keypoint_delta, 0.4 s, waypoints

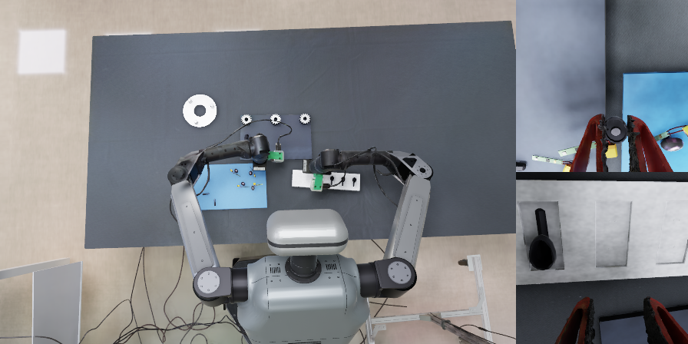R 212 1429 204, -13 99 0, -99 -13 5, 28. L 7 1444 242, 1 100 -2, -1 -2 -100, 13. Camera 1482, 0 99 13, 100 0 0

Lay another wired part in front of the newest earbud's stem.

R508503489514499499505502500 L504498514498501517498500491
